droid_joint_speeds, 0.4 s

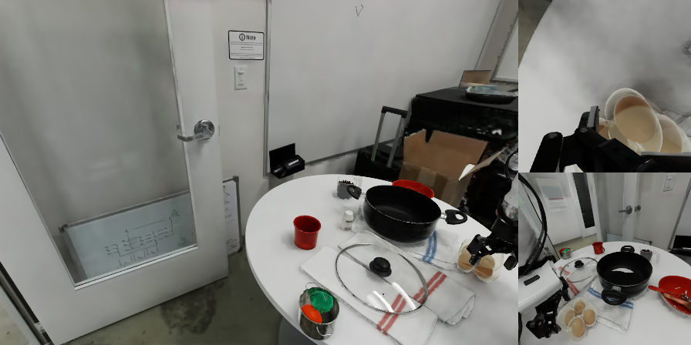R joints -12 51 -7 -143 -22 195 45, 355 -107 58, -1 0 -100, 66 75 0, 84. Camera 329 717 612, 72 -52 -46, -58 -81 1

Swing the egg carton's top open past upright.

[-0.01, -0.10, 0.02, -0.03, -0.01, -0.07, 0.00, 0.00]
